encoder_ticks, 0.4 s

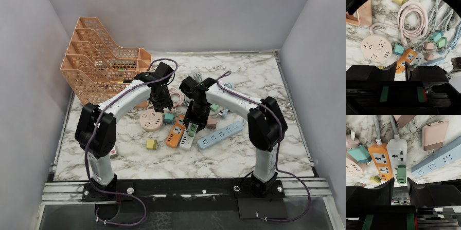R joints 40 111 86 -63 -1 61, 252 -49 80, 2 6 -100, -37 -93 -6, 39. L joints -34 104 85 -49 -2 -48, 330 68 117, 33 -17 -93, 21 -95 25, 27. Camera -180 46 948, 50 -1 -87, -2 -100 0
2504,3306,3029,1333,2038,2742,39,1662,3233,3017,1492,2028,1502,27

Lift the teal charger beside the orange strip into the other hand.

2393,3263,3285,1123,1923,2696,50,1600,3336,3062,1495,1948,1726,27
